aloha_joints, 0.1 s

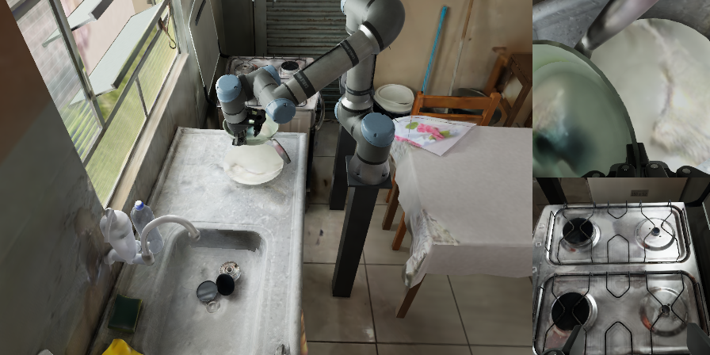R joints -122 -112 -79 -97 115 -127, 469 -618 223, 0 51 -86, 100 0 0, 87. L joints -63 -94 -112 -75 76 218, 470 316 139, -6 -31 -95, 17 94 -31, 6. Camera 288 1430 1109, 6 -69 -72, -100 -8 -2
[-1.094, -1.640, -1.960, -1.314, 1.321, 3.810, 0.07, -2.133, -1.959, -1.370, -1.693, 2.012, -2.209, 1.00]

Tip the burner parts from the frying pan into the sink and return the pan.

[-1.267, -1.557, -2.114, -1.208, 1.246, 3.585, 0.00, -2.133, -1.959, -1.370, -1.693, 2.012, -2.209, 1.00]
